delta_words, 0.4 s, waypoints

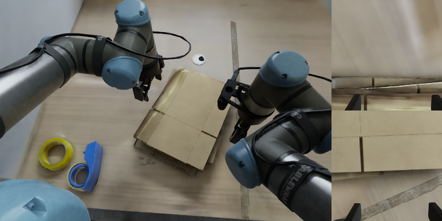R 201 657 249, -4 100 2, 47 0 88, 88. L -69 656 390, 5 100 -2, 46 0 89, 88. Camera 765, -3 90 43, 100 4 0

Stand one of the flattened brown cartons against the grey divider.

R left 14 down 27 away 9 tipaway 0 L left 14 down 29 away 6 tipaway 0
